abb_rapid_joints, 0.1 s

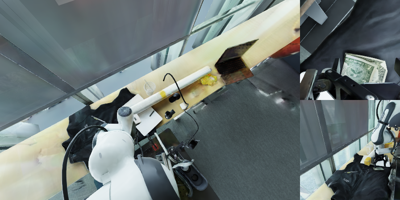R joints 3 36 -4 -129 30 150 16, 454 3 61, -19 22 -96, 72 69 2, 90. Camera 336 -93 986, 27 -18 -94, -51 -86 2
MoveAbsJ [2.6,35.8,-4.5,-128.6,30.5,149.8,16.1], vmax, fine, tool0;
g_MoveTo 89.8;

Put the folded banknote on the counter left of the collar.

MoveAbsJ [2.7,36.0,-4.4,-128.6,30.7,150.2,16.1], vmax, fine, tool0;
